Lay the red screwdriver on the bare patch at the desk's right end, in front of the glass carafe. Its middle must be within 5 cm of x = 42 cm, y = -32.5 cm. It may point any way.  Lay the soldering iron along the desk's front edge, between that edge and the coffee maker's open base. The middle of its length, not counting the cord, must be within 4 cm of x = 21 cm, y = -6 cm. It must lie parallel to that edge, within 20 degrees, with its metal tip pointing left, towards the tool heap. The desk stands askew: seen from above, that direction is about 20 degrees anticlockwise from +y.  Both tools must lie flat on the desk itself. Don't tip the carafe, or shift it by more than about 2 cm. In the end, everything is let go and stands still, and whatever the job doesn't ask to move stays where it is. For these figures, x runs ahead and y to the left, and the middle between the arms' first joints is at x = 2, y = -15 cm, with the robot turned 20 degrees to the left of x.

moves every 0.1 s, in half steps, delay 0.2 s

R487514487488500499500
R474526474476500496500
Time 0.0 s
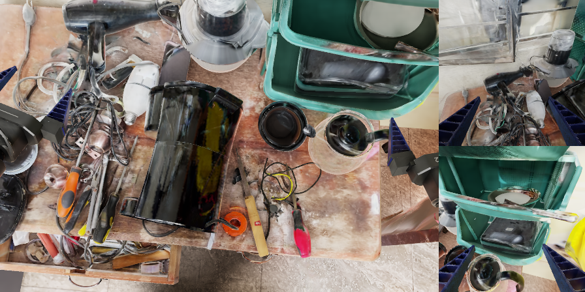C574 R587661314486529595599498515104e594670192 L429662332536529589592504462103e389667212

R456538460463498491500
R447550449453498490500
R441556443449498491490
R439558441447496491490
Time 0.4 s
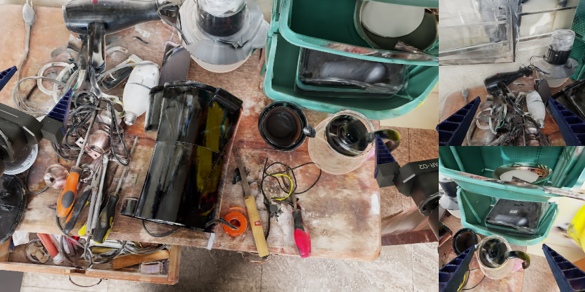C574 R580671306488554583599499515104e600665198 L429662332536529589592504462103e389667212

R438562439445496491487
R439564441445496489491
R439568441445496489488e517438605
R441570441445498491492e503448600
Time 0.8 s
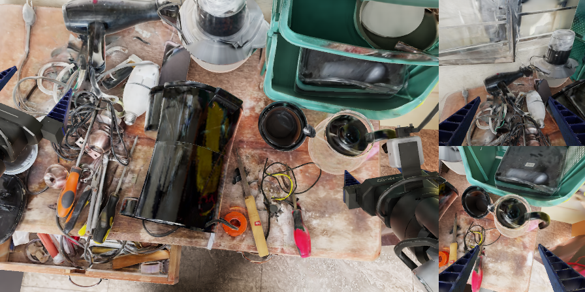C574 R567685292492584554599500516087e606656215 L429662332536529589592504462103e389667212

R448574440447498489488
R445574443449496491491
R447570447470498497488e482494542
R456564454492500499492e494504505
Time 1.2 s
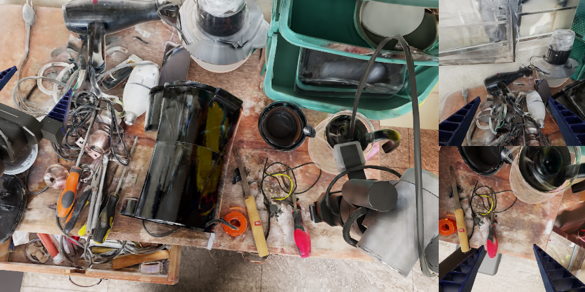C574 R554700279497598517599500517072e604651232 L429662332536529589592504462103e389667212

R464554457500498498494
R466546461
R480524478e500500502
R493508491e507486505
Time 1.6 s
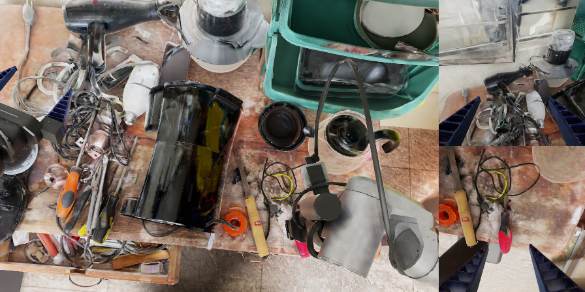C574 R547712271498599514599499517063e602652235 L429662332536529589592504462103e389667212

hold
hold
hold
hold
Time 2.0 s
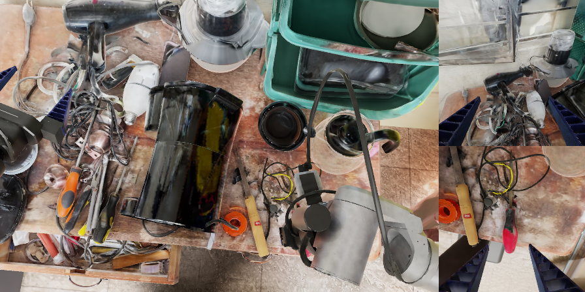C574 R546713270498599514598500517063e602652235 L429662332536529589592504462103e389667212

R502520498500502500500
R506542495500504500500
R507558491498506500494e509498485
R505562493498506500494e507498489
R508554495
R503548494
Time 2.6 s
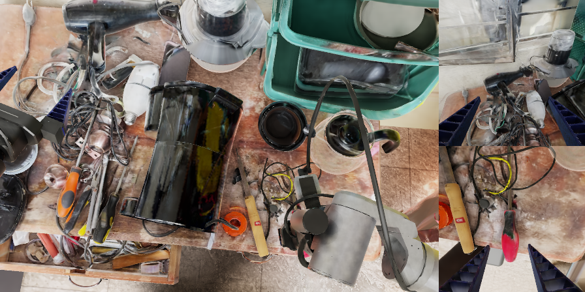C574 R547723270498599515599500514058e603653233 L429662332536529589592504462103e389667212

R500536496
R500526498
R500514498498500500462
R500506498498500500462e502494504
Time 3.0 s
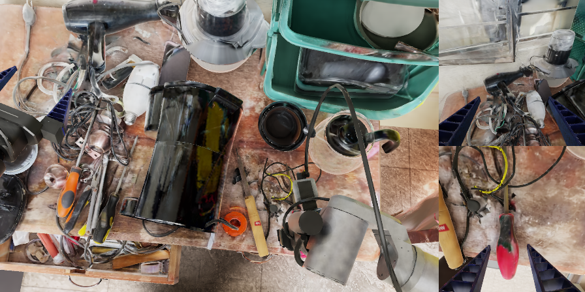C574 R547730270498599514599500513057e602655231 L429662332536529589592504462103e389667212

R500502498500500500477
R502500500500500500488
R502500500500500500487
R500500500500500500487
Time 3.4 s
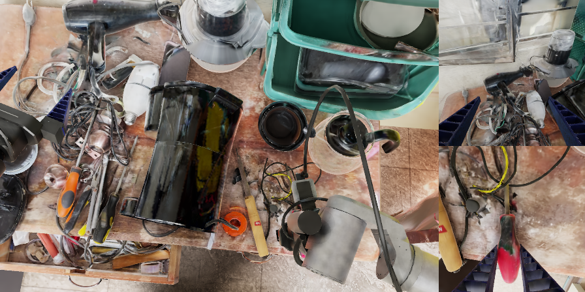C574 R547731269498599514599500513033e603654231 L429662332536529589592504462103e389667212

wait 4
R512496499
R524492500
R523482484500512500490
R515474467500526500490
R518472452500538500490
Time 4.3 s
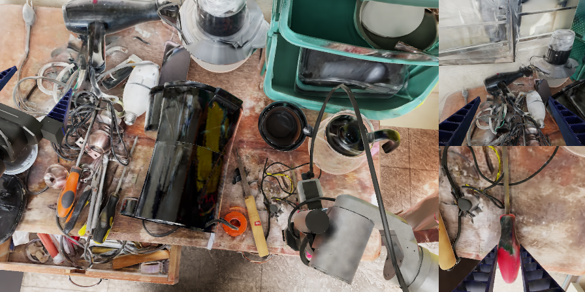C574 R551729269499599514600500509033e605652229 L429662332536529589592504462103e389667212

R525474448500546500490
R531480469500546500490
R536484495500544502490
R538492521500540500490e514474495
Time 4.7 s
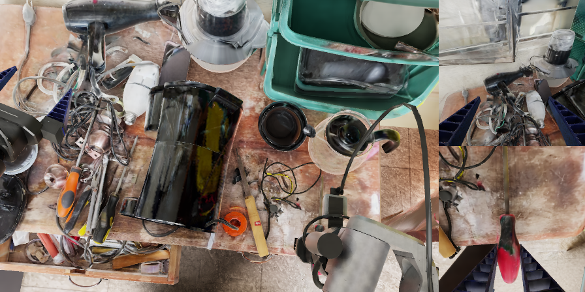C574 R556724260504599513597500477033e609649223 L429662332536529589592504462103e389667212

R537500537500536500490e507482507
R532512543502530500490
R528522542502526500490
R517528531500520500490
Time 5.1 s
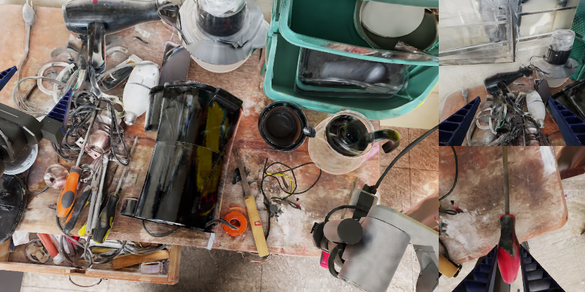C574 R564724266507599512587500451033e610647222 L429662332536529589592504462103e389667212

R512528521500516500490
R505522512500508500490
R505518506500504500490
R500510502
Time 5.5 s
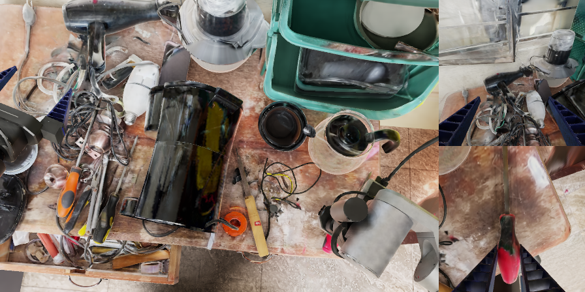C574 R567730270509599512581500442033e609649222 L429662332536529589592504462103e389667212

hold
hold
hold
R500500498500500500522
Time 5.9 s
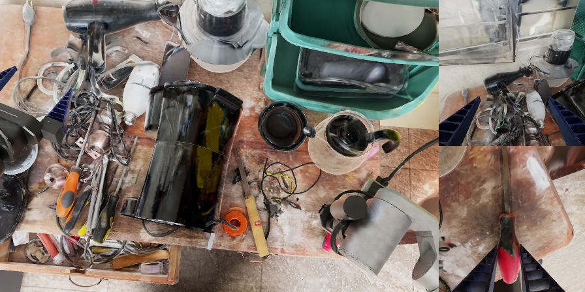C574 R567731271508599512581500441033e609650222 L429662332536529589592504462103e389667212

R500500498500500500522
R498500500500500500516
hold
hold
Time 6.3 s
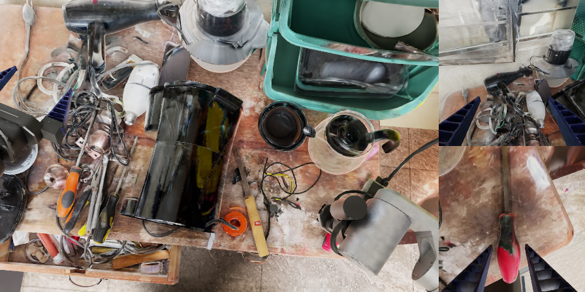C574 R567731271508599511581500441054e609650222 L429662332536529589592504462103e389667212

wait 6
R496474500
R492448499500496500500
R476438506504472500500
R462444505504452500500
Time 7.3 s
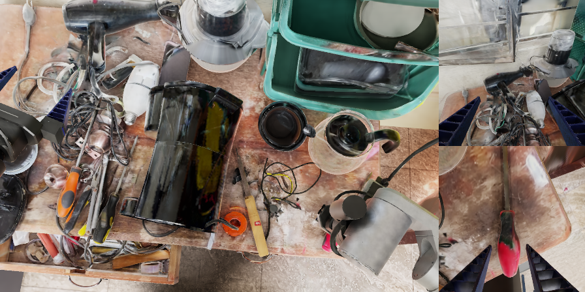C574 R566726270508599511581500442054e609648224 L429662332536529589592504462103e389667212

R440456503504442500500
R424464503506440499500
R398476503506442501500
R386486504506444499500e443512585
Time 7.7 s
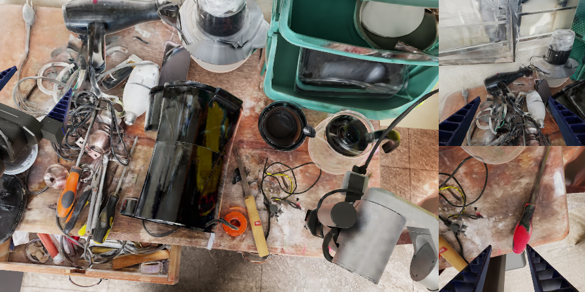C574 R554716271503599516598500478054e606646232 L429662332536529589592504462103e389667212

R390496502504450500500e437504586
R402502505504458500500
R420506503502470498494
R434506502502478498494
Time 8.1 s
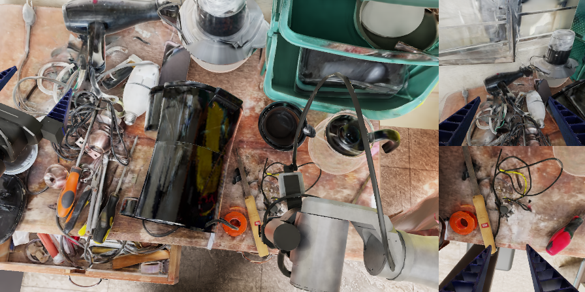C574 R531715272496598520599501514054e596649246 L429662332536529589592504462103e389667212

R466504503500488500500e477484532
R492502501e499476516
R506500503
hold
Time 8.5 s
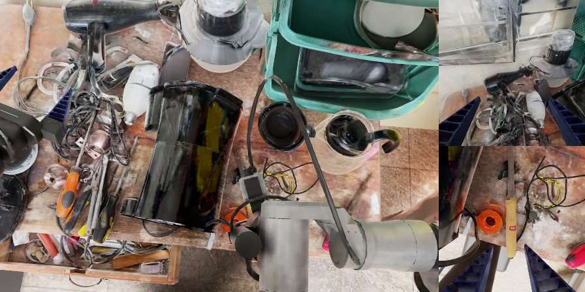C574 R523715272495598520597500524049e588650253 L429662332536529589592504462103e389667212

hold
R502518496510500501500
R505534493518502504500
R504550482519500506494
R503554488521500506494e519524464
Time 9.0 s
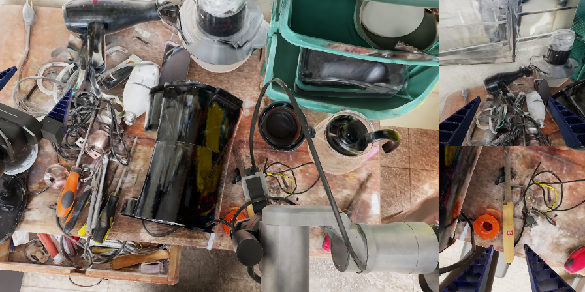C574 R523719273494596528597500523049e590651251 L429662332536529589592504462103e389667212

R503550484514500503500e511520471
R503542488510500501500
R499532494
R501526494
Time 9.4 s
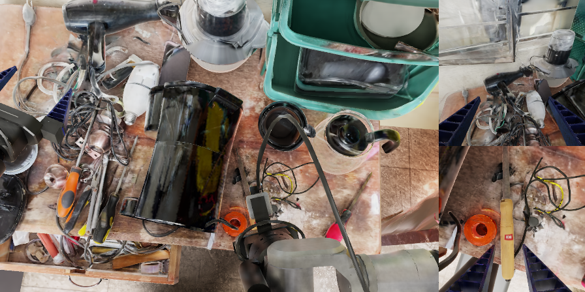C574 R524728272491591541597500523044e593655245 L429662332536529589592504462103e389667212

R500512498502500500466
R500506498500500500466
R500502498500500500480
R500502498500500500489
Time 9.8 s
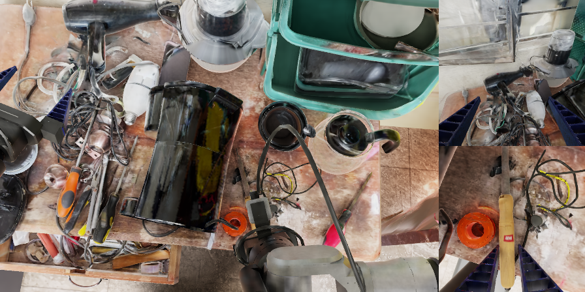C574 R524731271491591542597500523022e593657243 L429662332536529589592504462103e389667212

R500502498500500500489
R500502498498500500489
hold
hold
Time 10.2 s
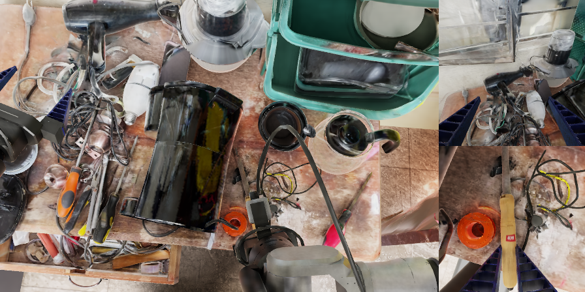C574 R524731271491590542597500522022e593657243 L429662332536529589592504462103e389667212

hold
hold
R510484503500494502490
R521468506498486504490
R545452508501474506490
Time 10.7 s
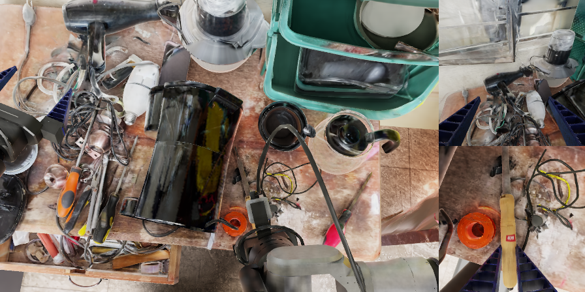C574 R525731271490591540597500524022e596653241 L429662332536529589592504462103e389667212

R565444504501462508490
R581458485500454504490
R586472472502450502490
R580492453500450500490
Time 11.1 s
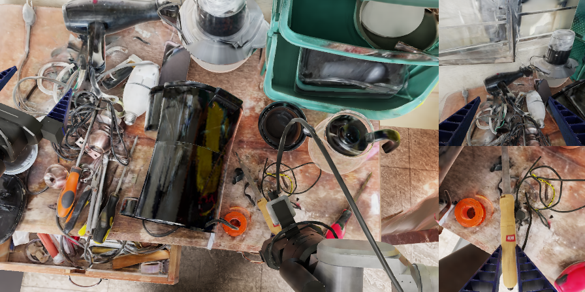C574 R537722270475591534586505550022e610634232 L429662332536529589592504462103e389667212

R574502449502450500490e523416422
R553510445502448500490
R539514444502450498490
R492512453504450498490
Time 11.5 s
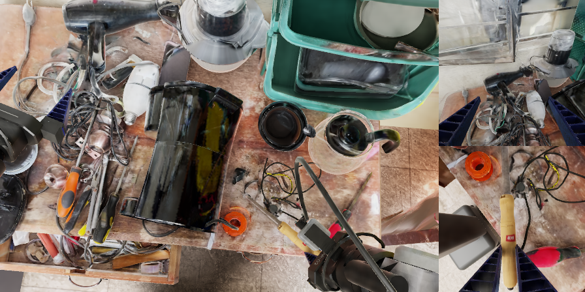C574 R551722258463590522559504580022e617617219 L429662332536529589592504462103e389667212

R459512464508450495490
R412506484508456499490
R388504504508468499490
R388500522510476501490
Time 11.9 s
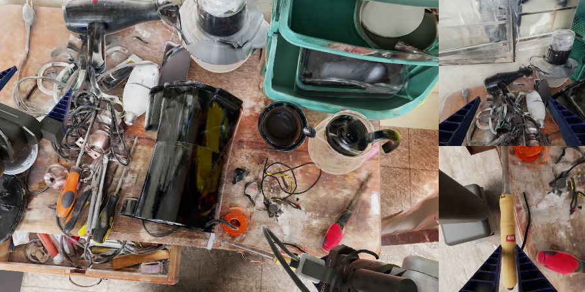C574 R544726249460591511528501596022e616620221 L429662332536529589592504462103e389667212

R400502527508482501490e460590564
R423504533508488499490e458576550
R435506532506492499490
R454506526504494500490
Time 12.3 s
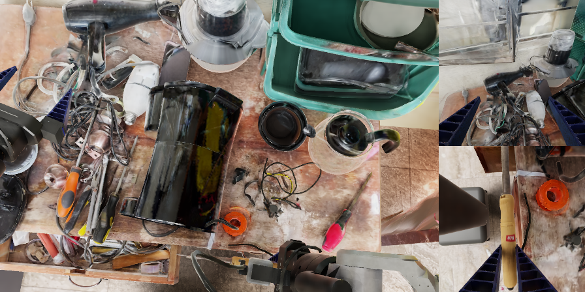C574 R523727254459591510514495599022e610636234 L429662332536529589592504462103e389667212

R464504523504496502490
R483502516
R495498510
R501498508
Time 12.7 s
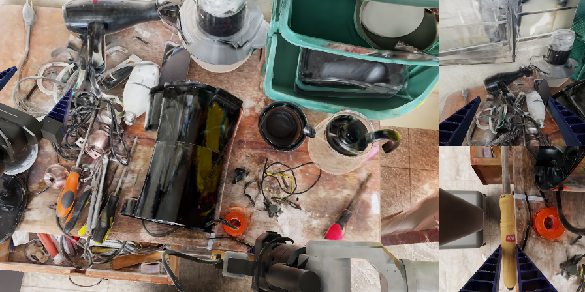C574 R516728257458590510511494599022e604643240 L429662332536529589592504462103e389667212

R499496506
R499496506
R499496506
hold
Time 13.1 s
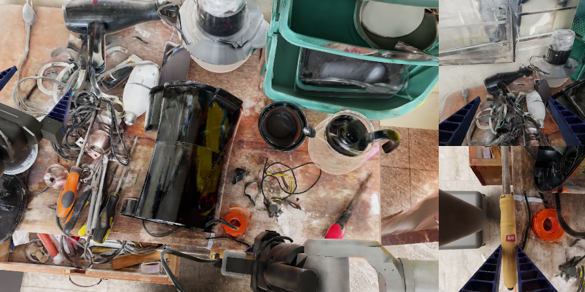C574 R516728257458590510511494599022e604643240 L429662332536529589592504462103e389667212

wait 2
R501500516504500500490
R503502534508500499490
R503508536508500499490
R502512528506500499490
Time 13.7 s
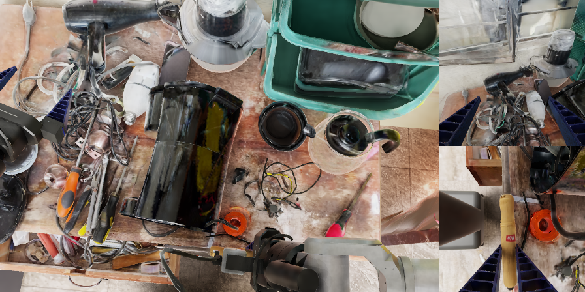C574 R516728261459590513511491599022e604643240 L429662332536529589592504462103e389667212

R501514516
R500514504
R500510498
R500504498
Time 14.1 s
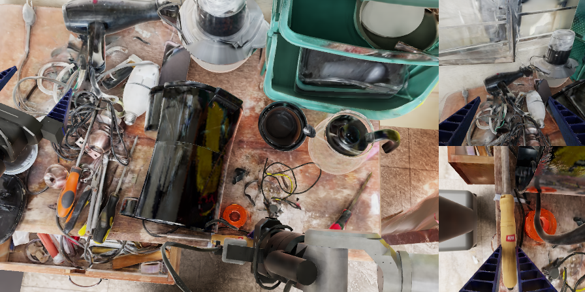C574 R517730265459590516511488599022e603644241 L429662332536529589592504462103e389667212

hold
hold
R500502498500498500514
R500502498500498500512
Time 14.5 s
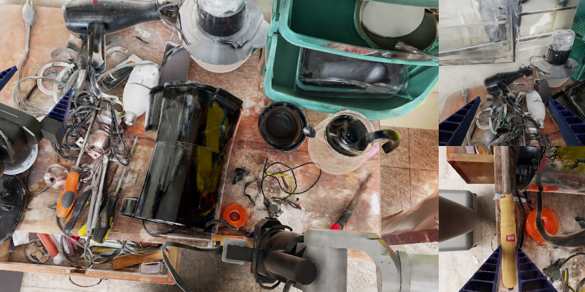C574 R517731265459590516511488599022e603644241 L429662332536529589592504462103e389667212

R500502498500500500507
hold
hold
hold
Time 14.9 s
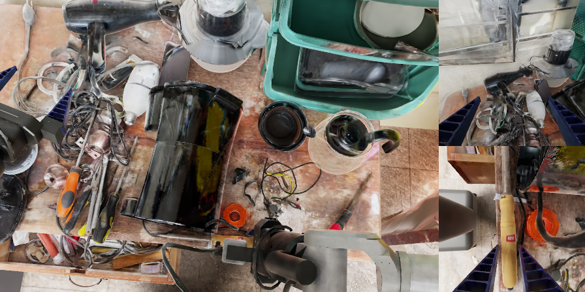C574 R517731265459590516511488599032e604643240 L429662332536529589592504462103e389667212

R512478497
R524456494
R538434499493500495500
R546424496483500489500
R543428508487500489500
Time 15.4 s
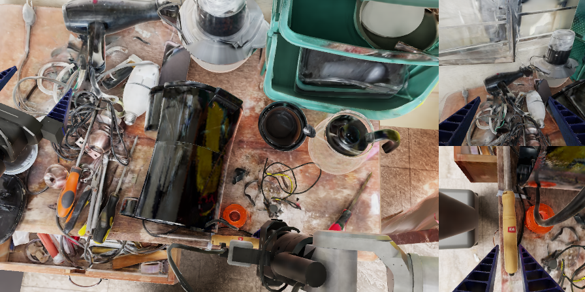C574 R522724262460591511511492599032e606637240 L429662332536529589592504462103e389667212

R539442511491500491500
R523470508496500496500
R507490509
hold
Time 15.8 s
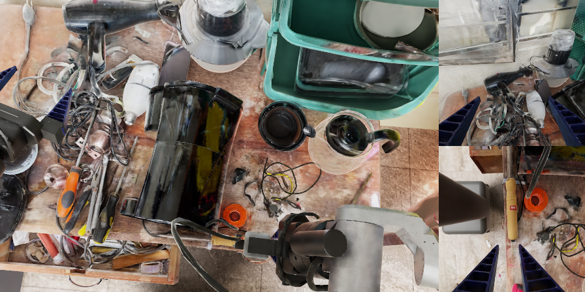C574 R529713263466594504511500599032e608625241 L429662332536529589592504462103e389667212

hold
hold
hold
hold
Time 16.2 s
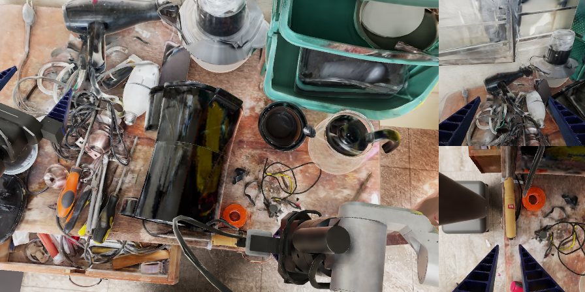C574 R529713263466594504511500599032e609624241 L429662332536529589592504462103e389667212

hold
hold
hold
hold
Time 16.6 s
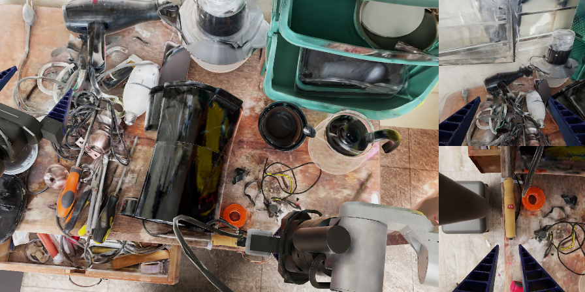C574 R529712263466594504511500599032e609624240 L429662332536529589592504462103e389667212

hold
hold
hold
hold
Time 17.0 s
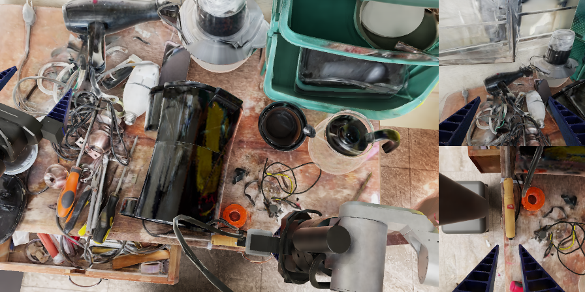C574 R529712263466594504511500599032e609624240 L429662332536529589592504462103e389667212

done
